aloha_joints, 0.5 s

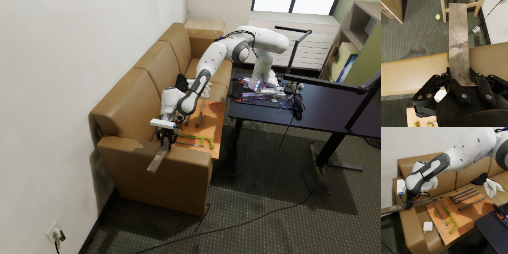R joints 47 72 5 -65 34 153 116, 495 652 266, -1 47 -88, 99 -12 -8, 49. Camera 151 1418 1197, 18 -71 -68, -97 -25 0
[0.827, 1.254, 0.083, -1.126, 0.591, 2.666, 2.031, 0.55]

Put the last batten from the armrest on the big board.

[0.767, 1.090, 0.115, -1.308, 0.598, 2.633, 1.917, 0.40]
